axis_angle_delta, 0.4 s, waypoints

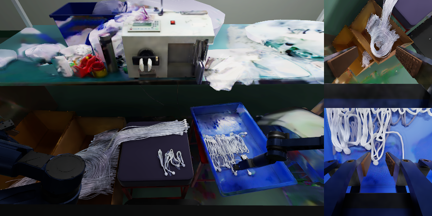R 378 -433 -229, 24 3 -97, 13 -99 0, 32. L 324 527 146, 30 0 -95, -64 -75 -20, 75. Base. Camera 21 1 651, 69 0 -73, 0 -100 0

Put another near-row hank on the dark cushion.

right position: -0.3 0.1 -2.5; rotation: 0.00 -0.10 -1.00 0.6; gripper: 3.2
left position: 0.0 0.0 0.0; rotation: -0.68 0.72 0.13 0.1
base: 0.0 0.0 0.0
